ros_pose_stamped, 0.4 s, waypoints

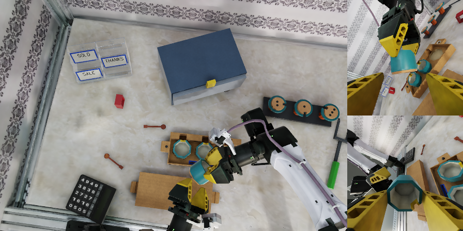R 241 -6 163, -43 83 -36, 62 -2 -78, 58. L 188 22 153, 96 -26 -9, -23 -54 -81, 77. Camera 188 83 946, 24 3 -97, 13 -99 0
right_pose: {position: {x: 0.2414, y: -0.0063, z: 0.1631}, orientation: {x: -0.712, y: -0.417, z: -0.028, w: 0.564}}
right_gripper: {position: 0.0578}
left_pose: {position: {x: 0.1876, y: 0.0224, z: 0.1526}, orientation: {x: -0.606, y: 0.423, z: -0.635, w: 0.225}}
left_gripper: {position: 0.0772}

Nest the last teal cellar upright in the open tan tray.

right_pose: {position: {x: 0.2535, y: -0.0290, z: 0.1571}, orientation: {x: -0.678, y: -0.561, z: -0.051, w: 0.472}}
right_gripper: {position: 0.0171}
left_pose: {position: {x: 0.1939, y: 0.0614, z: 0.1336}, orientation: {x: -0.692, y: 0.306, z: -0.610, w: 0.234}}
left_gripper: {position: 0.0255}
